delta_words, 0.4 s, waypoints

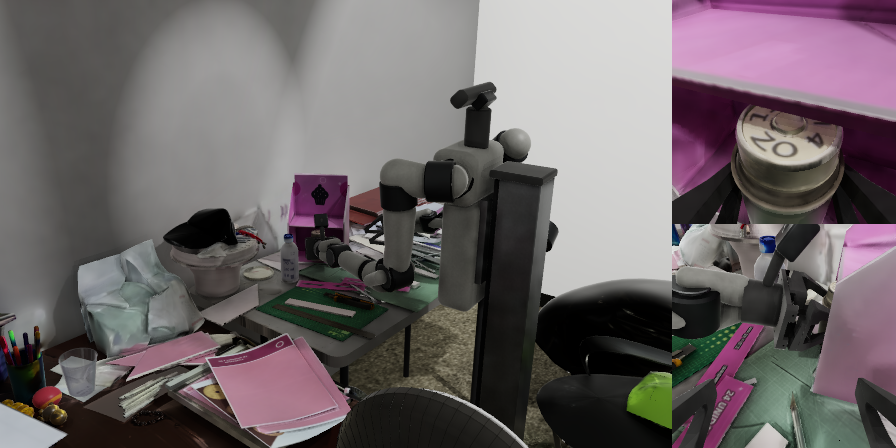R 108 741 1927, -96 26 -11, -12 0 99, 89. L -59 796 1986, -18 23 96, 98 0 19, 53. Camera 871, 0 34 94, 100 0 0

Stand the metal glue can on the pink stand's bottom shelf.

R right 0 L left 4 down 3 away 16 tipaway 0 close 41
